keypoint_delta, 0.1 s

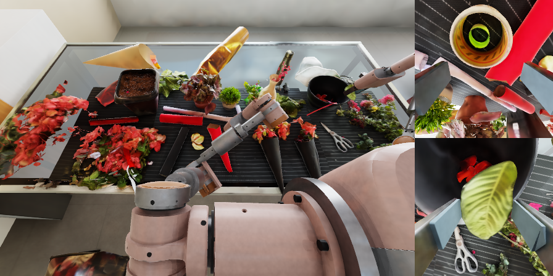R 710 600 603, -11 95 28, 98 5 22, 57. L 108 657 428, -20 94 26, -79 0 -62, 78. Camera 757, -1 87 50, 100 1 0

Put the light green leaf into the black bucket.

R460494535507503490497500496 L500500500504500503497500498
